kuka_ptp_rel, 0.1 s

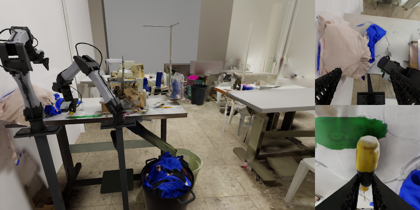R joints 55 124 90 -52 11 -119, 267 104 22, 19 -6 -98, 13 99 -3, 24. L joints 12 76 100 -83 7 10, 279 259 329, 51 -2 -86, -1 -100 1, 94. Camera -947 -256 466, 92 -21 -34, -22 -98 0

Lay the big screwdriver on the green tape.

R: PTP_REL {A1 0.13, A2 0.10, A3 -0.16, A4 0.27, A5 0.30, A6 -0.02}
R: GRIP(0.0)
